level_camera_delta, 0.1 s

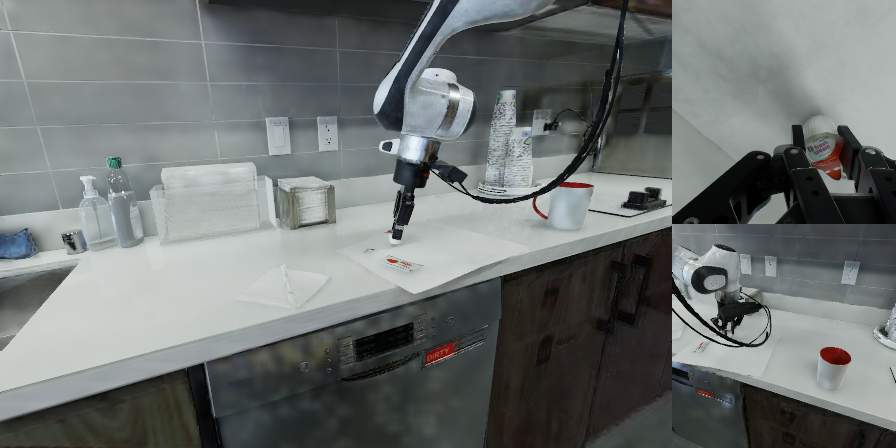R 133 236 723, -22 98 2, -11 0 -99, 29. Camera 270, -1 28 96, 100 4 0

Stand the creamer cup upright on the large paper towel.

R498504506501500503501
